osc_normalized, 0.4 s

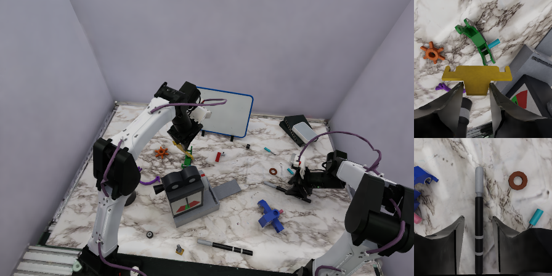R 334 -303 52, 25 71 -65, 94 -33 0, 42. L 412 121 161, 21 -16 -96, -60 -80 1, 37. Camera -77 5 810, 63 4 -78, 9 -100 3

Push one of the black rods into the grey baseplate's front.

[0.008, 0.039, -0.090, 0.002, 0.008, -0.004, 0.05, 0.000, 0.000, 0.000, 0.000, 0.000, 0.000, 0.53]
